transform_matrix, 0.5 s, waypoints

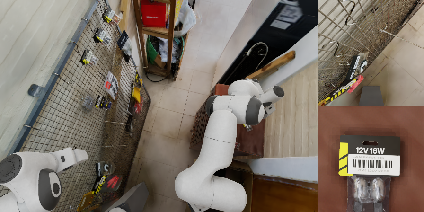R 208 -847 97, -1 1 -100, -100 -7 1, 55. L 321 233 501, -2 0 -100, 1 -100 0, 78. Camera 169 -118 1219, 29 -13 -95, -44 -90 -2
right matrix: 0.065 -0.998 -0.006 0.208 -0.998 -0.065 0.009 -0.847 -0.010 0.006 -1.000 0.097; gripper: 0.055
left matrix: 1.000 0.009 -0.016 0.321 0.009 -1.000 0.004 0.233 -0.016 -0.004 -1.000 0.501; gripper: 0.078

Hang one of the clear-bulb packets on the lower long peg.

right matrix: 0.031 -1.000 -0.001 0.211 -1.000 -0.031 0.003 -0.853 -0.003 0.000 -1.000 0.044; gripper: 0.056
